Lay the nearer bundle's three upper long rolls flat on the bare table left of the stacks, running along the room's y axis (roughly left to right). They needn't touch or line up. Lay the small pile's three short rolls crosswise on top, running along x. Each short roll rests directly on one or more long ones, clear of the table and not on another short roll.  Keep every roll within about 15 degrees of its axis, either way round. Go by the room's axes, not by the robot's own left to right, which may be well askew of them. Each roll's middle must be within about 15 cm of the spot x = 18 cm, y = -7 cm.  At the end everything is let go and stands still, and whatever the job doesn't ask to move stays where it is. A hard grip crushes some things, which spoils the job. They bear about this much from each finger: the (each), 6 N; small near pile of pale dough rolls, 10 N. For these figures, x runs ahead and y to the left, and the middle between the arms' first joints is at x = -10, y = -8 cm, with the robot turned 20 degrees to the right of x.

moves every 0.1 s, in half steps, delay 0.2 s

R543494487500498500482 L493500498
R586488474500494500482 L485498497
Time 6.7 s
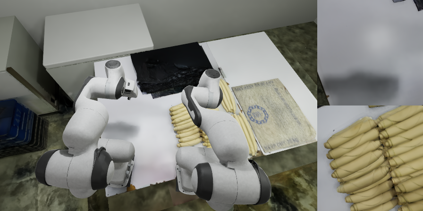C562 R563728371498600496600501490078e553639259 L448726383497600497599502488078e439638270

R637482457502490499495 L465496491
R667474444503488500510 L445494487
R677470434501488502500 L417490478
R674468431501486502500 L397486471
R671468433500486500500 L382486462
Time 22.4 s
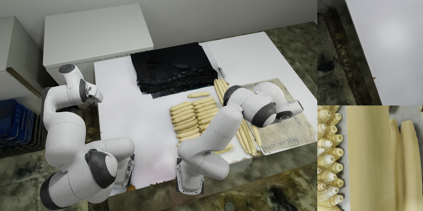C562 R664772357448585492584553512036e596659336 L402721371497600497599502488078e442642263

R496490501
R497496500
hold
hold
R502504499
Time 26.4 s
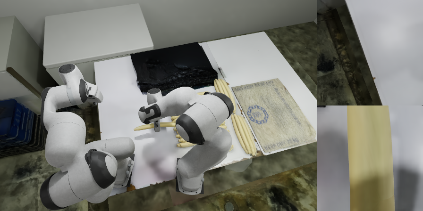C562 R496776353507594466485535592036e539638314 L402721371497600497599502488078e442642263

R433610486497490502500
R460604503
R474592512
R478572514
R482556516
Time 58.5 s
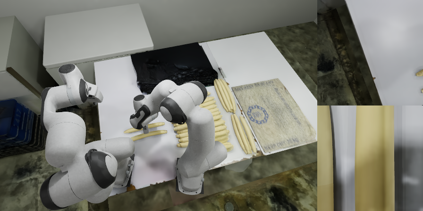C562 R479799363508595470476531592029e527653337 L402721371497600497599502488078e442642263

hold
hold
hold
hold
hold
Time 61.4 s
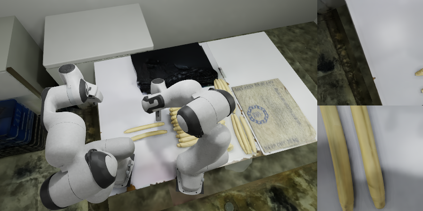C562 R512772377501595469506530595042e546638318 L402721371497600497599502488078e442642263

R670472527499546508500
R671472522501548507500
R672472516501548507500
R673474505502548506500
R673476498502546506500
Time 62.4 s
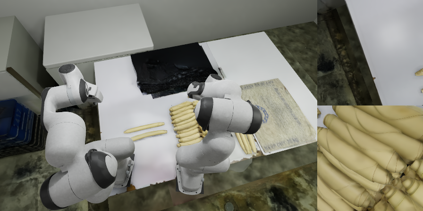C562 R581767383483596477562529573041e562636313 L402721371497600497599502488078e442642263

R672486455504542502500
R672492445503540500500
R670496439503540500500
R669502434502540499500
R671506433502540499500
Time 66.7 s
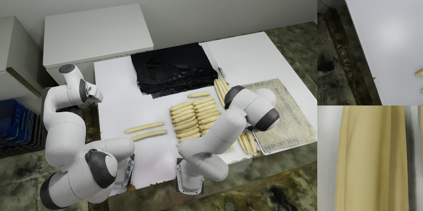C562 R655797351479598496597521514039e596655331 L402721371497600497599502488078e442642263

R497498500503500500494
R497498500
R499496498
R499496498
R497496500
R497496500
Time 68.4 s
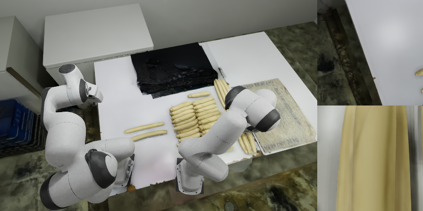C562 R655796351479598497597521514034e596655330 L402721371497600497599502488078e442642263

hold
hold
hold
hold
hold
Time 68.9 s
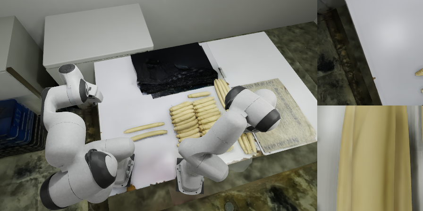C562 R655796351479598497597521514030e596654330 L402721371497600497599502488078e442642263

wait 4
R500500500498500501511
R500500500500500500511
R503500500499500498507
R504500502
R504500502
R504500502
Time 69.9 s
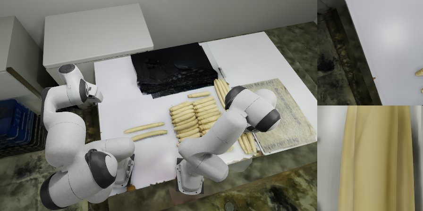C562 R654796351478598497597522514041e596654330 L402721371497600497599502488078e442642263

R506500501
R504500499
R504502499499500498494
R502502499499500498494
hold
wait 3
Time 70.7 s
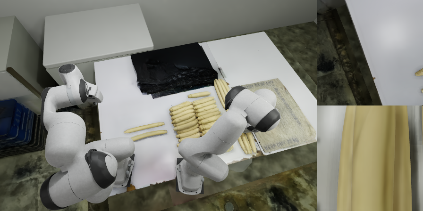C562 R655796351479598497597522514034e596654330 L402721371497600497599502488078e442642263

hold
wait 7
R499502498500500500495
R499502498500500500495
hold
hold
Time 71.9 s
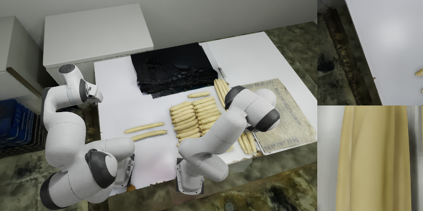C562 R655796351479598497597521514029e596655331 L402721371497600497599502488078e442642263

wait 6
R500484500
R500470500
R500444500
R500420500
R492386503
R482360506504502505500
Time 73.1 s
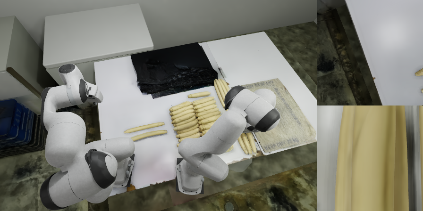C562 R656794351481598495597520514029e594653329 L402721371497600497599502488078e442642263

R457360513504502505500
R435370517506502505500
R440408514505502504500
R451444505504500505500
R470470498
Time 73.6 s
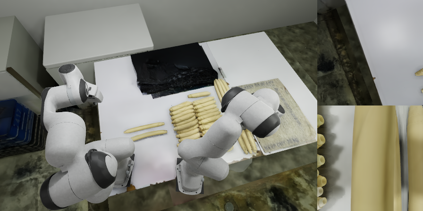C562 R653775354481598496597520514029e586644321 L402721371497600497599502488078e442642263

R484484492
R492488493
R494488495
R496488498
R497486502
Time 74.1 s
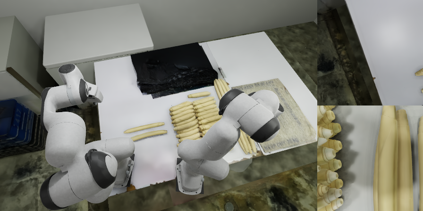C562 R649773353480598496597521514029e582641317 L402721371497600497599502488078e442642263

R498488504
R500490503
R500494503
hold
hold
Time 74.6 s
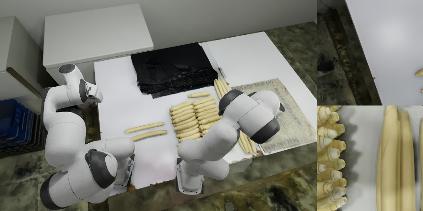C562 R649771353479598497597522514029e582641316 L402721371497600497599502488078e442642263

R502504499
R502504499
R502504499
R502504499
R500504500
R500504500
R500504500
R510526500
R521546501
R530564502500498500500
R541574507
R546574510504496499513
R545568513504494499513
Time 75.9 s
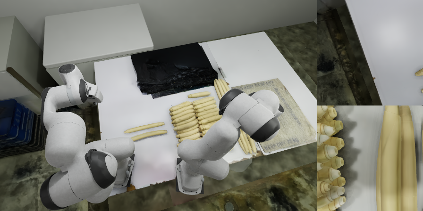C562 R649775352478597495597522513029e584642319 L402721371497600497599502488078e442642263

R537550515506496498508
R528532516507496499500
R521518517507498499500
R517508515510498500500
R515506513510498500500
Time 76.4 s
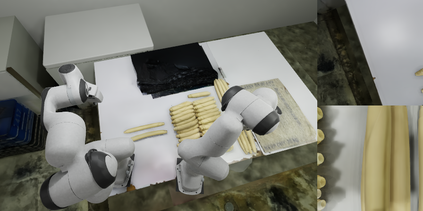C562 R653783352479597493596522515041e589647325 L402721371497600497599502488078e442642263

R514506512510498500500
R512506509507500499500
R509508505
R505508504
R502506503
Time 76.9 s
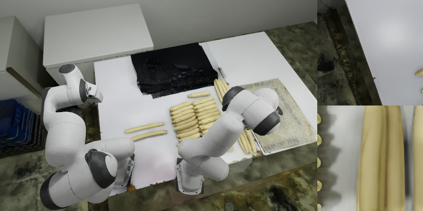C562 R655783354479598497596522516041e590648325 L402721371497600497599502488078e442642263

hold
hold
hold
hold
hold
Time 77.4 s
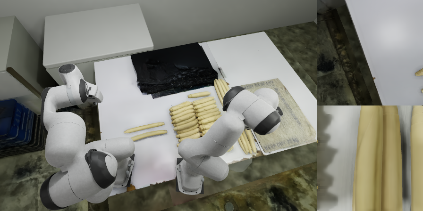C562 R655784354479598497596522516041e591649326 L402721371497600497599502488078e442642263

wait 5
R493516498
R487536500
R484552499
R482564496
R482562493
R485554491
R490540490
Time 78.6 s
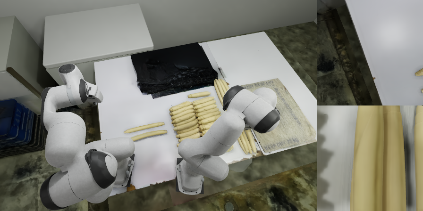C562 R654791355479598497597521515041e592651328 L402721371497600497599502488078e442642263

R494530492
R495518494
R498510497
R498506497
R498506497
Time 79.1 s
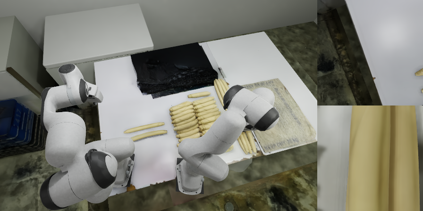C562 R652796354479598496597521515041e594654331 L402721371497600497599502488078e442642263

R496506498500498500493
R496506498500498500493
R498506497
R498504497
R499504496
R498502497
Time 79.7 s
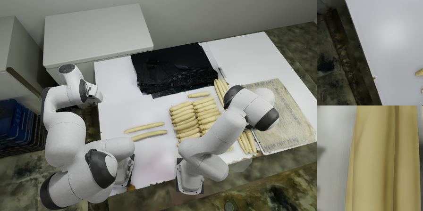C562 R652796354479598497596521516034e595654331 L402721371497600497599502488078e442642263

hold
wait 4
R499500498500500500495
R499500498500500500495
hold
hold
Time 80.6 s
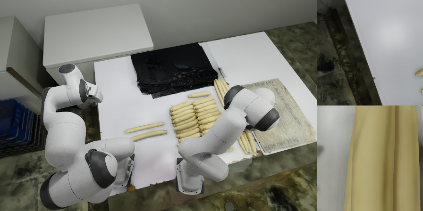C562 R652796354479598497597521516029e595654331 L402721371497600497599502488078e442642263

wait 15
R499484498
R499470498
R499444498
R499420498
R500386503
R497358510
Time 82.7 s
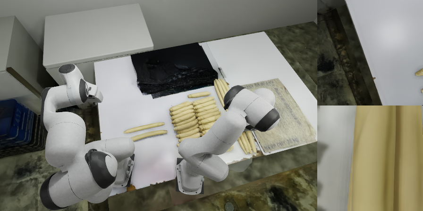C562 R651794353478597495596522518029e593652328 L402721371497600497599502488078e442642263

R478358520503506498500
R455368527503506498500
R457406526502504496500
R469442519
R487468510
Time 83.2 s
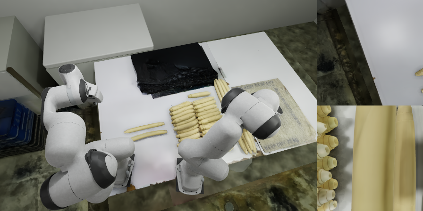C562 R648775354477597496596523518029e585643319 L402721371497600497599502488078e442642263

R502482506498506497500
R511486504498506497500
R513484507499506496500
R511484511
R510484513
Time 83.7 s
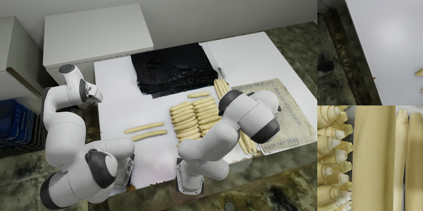C562 R645773354478597496596523517029e581640316 L402721371497600497599502488078e442642263

R509488511
R505492506
R503496500
hold
hold
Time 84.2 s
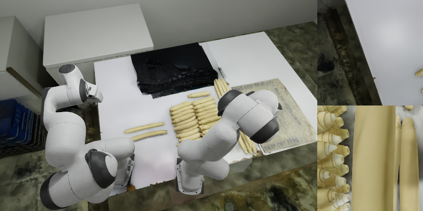C562 R646771356480598497597521516029e581640315 L402721371497600497599502488078e442642263

hold
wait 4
R467500516500488500500
R432500533500476500500
R382500556501462502500
R340498571501452502500
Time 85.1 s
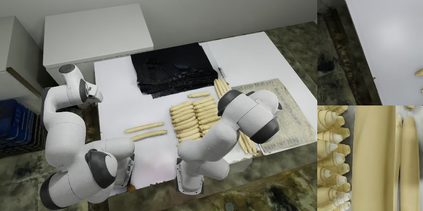C562 R645771357479598495596521519029e579639315 L402721371497600497599502488078e442642263

R316498577503446500500
R310496574504444499500
R313496569506444498500
R318498563506444495500
R320500556506446495500
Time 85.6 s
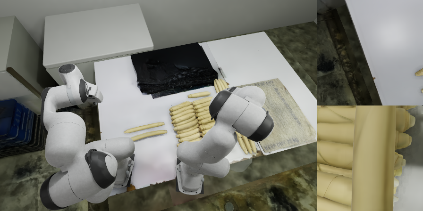C562 R614771372479597487583524549029e571637314 L402721371497600497599502488078e442642263

R321502550505446496500
R318504543506446498500
R319506537506448498500
R317510528506448498500
R316510521506450498500
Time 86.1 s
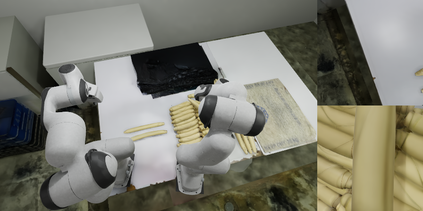C562 R576771384486597480558524578029e561636314 L402721371497600497599502488078e442642263

R315512512506450498500
R314516505506450498500
R315520497504452499500
R314524492504452499500
R316528488503454500500
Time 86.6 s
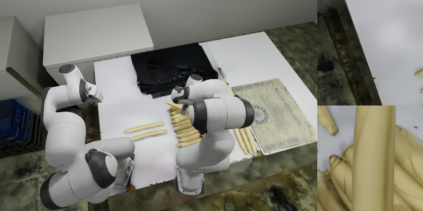C562 R544771386493597478532523592029e554636315 L402721371497600497599502488078e442642263

R313532488504456502500
R312536489502456503500
R309538489502456503500
R306542488500456503500
R305546490500458503500
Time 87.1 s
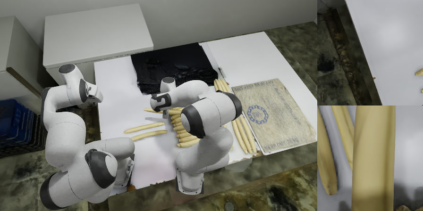C562 R510772381501598479502521598029e546638318 L402721371497600497599502488078e442642263

R323570490498464504500
R344594492498468504500
R389612497496478505500
R424620503496488505500
R455610507496496505500
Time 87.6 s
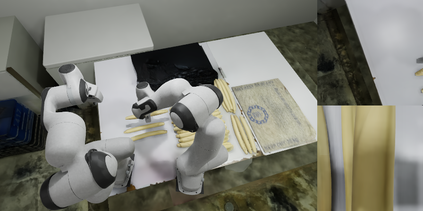C562 R481780377507598481478520595029e536644328 L402721371497600497599502488078e442642263

R474596512
R481574512
R482556509
R479542506
R480536503
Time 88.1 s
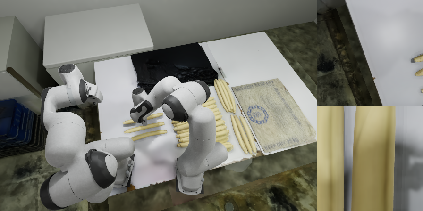C562 R478795377507597478476523594029e530653339 L402721371497600497599502488078e442642263

R481528502
R481524502
R483522501
R484520502
R484520502
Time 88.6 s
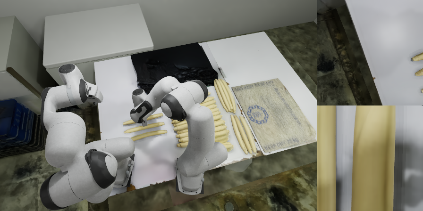C562 R477797378507597479476522594029e529656341 L402721371497600497599502488078e442642263

R484520502
R486518501500500503517
R490514500500500503517
R494508499500500500510
hold
hold
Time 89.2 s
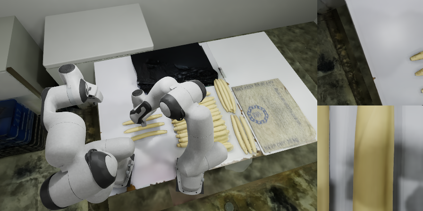C562 R475800378505598479476522595046e528657342 L402721371497600497599502488078e442642263

hold
R502496499
R502496499
R502496499
R502496499
R502496499
R502496499
R502496499
R502496499
R502496499
R503496500
R503496500
R503496500
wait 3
R503500498
